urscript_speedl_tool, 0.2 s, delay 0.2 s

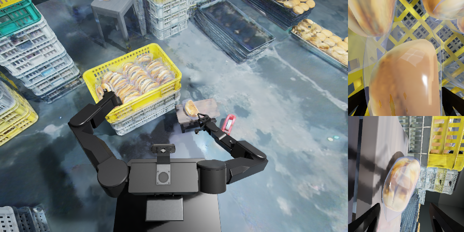R 177 1179 604, -54 28 79, -16 -96 23, 62. L -449 1142 669, -20 98 9, 85 12 52, 89. Camera 1445, 0 89 46, 100 0 0

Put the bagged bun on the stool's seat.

speedl(in_tool([-0.003, 0.002, -0.001, 0.00, 0.01, -0.02]), a=5) # right
rq_move(96) # right
speedl(in_tool([-0.003, 0.001, 0.007, -0.01, -0.01, 0.00]), a=5) # left
rq_move(42) # left
